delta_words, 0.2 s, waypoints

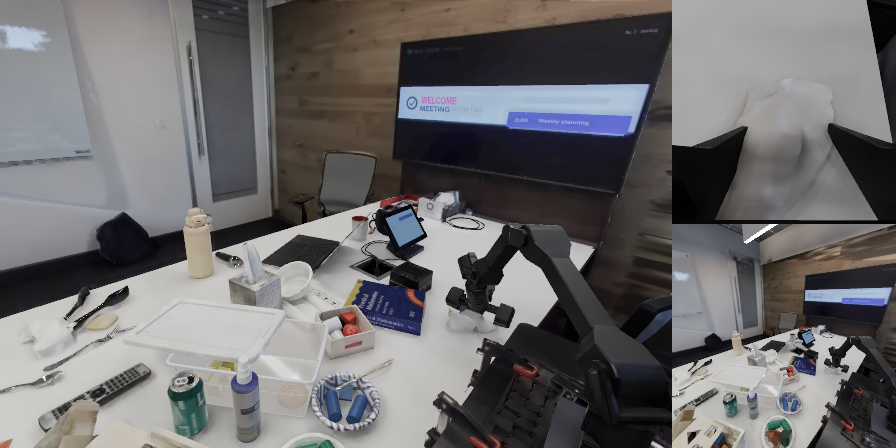R 475 620 882, 38 83 41, 75 -2 -66, 86. Camera 642, 1 34 94, 100 -3 0

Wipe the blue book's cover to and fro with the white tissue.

R left 1 away 2 tipaway 0
